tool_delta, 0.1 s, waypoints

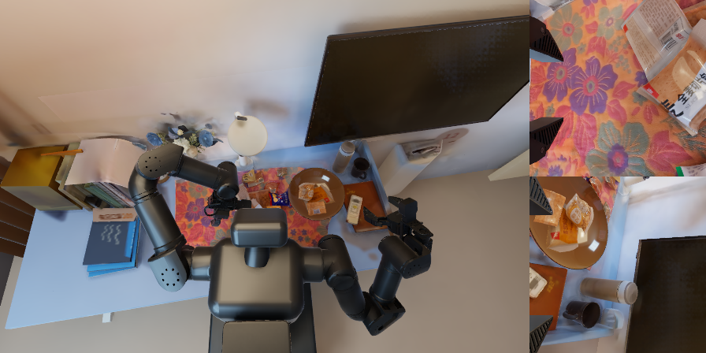R 428 1006 425, -30 58 76, 93 -2 38, 108. L -232 1148 433, -36 91 21, -5 21 -98, 67. Camera 1282, -1 88 47, 100 1 0

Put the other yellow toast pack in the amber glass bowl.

L369507502512463516502
